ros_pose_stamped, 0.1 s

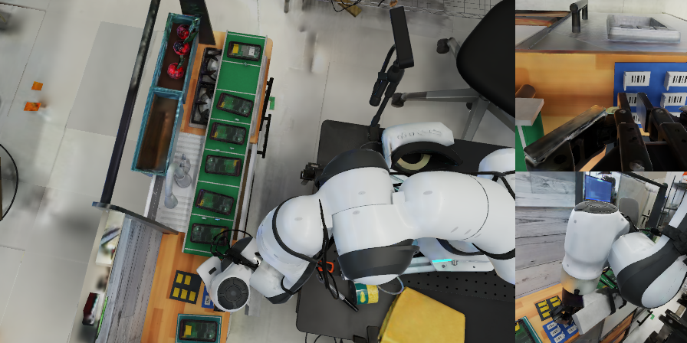R 556 252 30, 16 1 -99, -8 100 0, 15. Camera 455 201 1291, 5 -24 -97, -98 -19 0
pose: {position: {x: 0.5561, y: 0.2516, z: 0.0299}, orientation: {x: -0.038, y: 0.996, z: 0.001, w: 0.079}}
gripper: {position: 0.0150}

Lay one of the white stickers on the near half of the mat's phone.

pose: {position: {x: 0.5483, y: 0.2454, z: 0.0387}, orientation: {x: -0.034, y: 0.996, z: 0.003, w: 0.084}}
gripper: {position: 0.0146}
